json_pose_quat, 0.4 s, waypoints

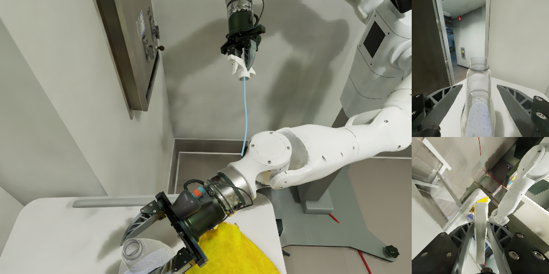R 520 208 204, -5 90 -44, -69 29 67, 19. L 718 701 172, 80 58 -17, 58 -81 -1, 69. Camera 598 825 651, 2 -63 -77, -100 -4 0
{"right": {"position": [0.520, 0.208, 0.204], "rotation": [0.176, -0.327, 0.783, 0.500], "gripper": 0.019}, "left": {"position": [0.718, 0.701, 0.172], "rotation": [0.201, -0.729, -0.233, -0.611], "gripper": 0.069}}

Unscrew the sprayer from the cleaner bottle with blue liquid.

{"right": {"rotation": [0.177, -0.327, 0.783, 0.499], "gripper": 0.000}, "left": {"position": [0.712, 0.697, 0.172], "rotation": [0.201, -0.730, -0.233, -0.611], "gripper": 0.070}}
